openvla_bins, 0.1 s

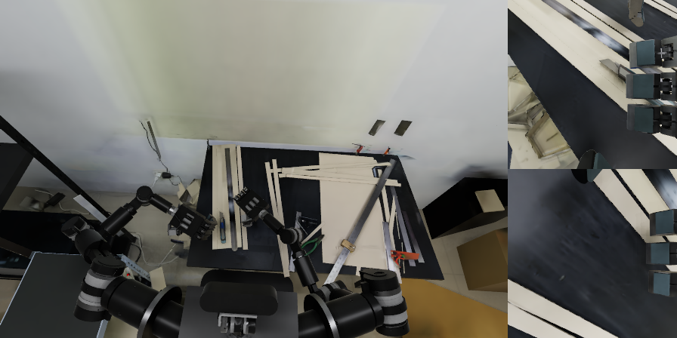R -31 235 1378, 20 55 81, 7 82 -57, 74, tips -111 -53 139, -128 -135 134, -105 -158 138, -81 -176 131. L -279 283 1302, -5 5 100, 99 -9 6, 42, tips -110 65 132, -108 113 133, -85 132 132, -62 152 125. Camera 1340, 2 -54 -84

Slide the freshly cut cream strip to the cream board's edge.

128 130 131 128 128 128 163 128 128 128 128 128 128 128 128 128 128 128 128 128 128 128 128 128 128 94 128 128 128 128 128 128 128 128 128 128 128 128
